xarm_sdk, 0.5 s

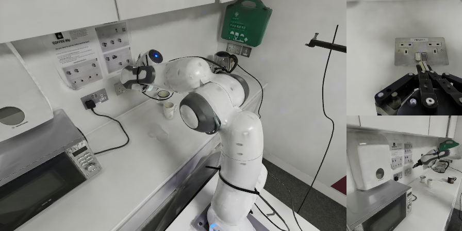R 793 -88 276, 77 2 -64, -2 100 0, 0. Camera -16 332 770, 54 -51 -67, -70 -72 -1
arm.set_servo_cartesian([793.2, -87.8, 275.8, 179.6, 50.1, -179.1])
arm.set_gripper_position(0)

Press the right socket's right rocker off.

arm.set_servo_cartesian([797.5, -86.9, 269.2, 179.6, 49.8, -179.0])
arm.set_gripper_position(2)
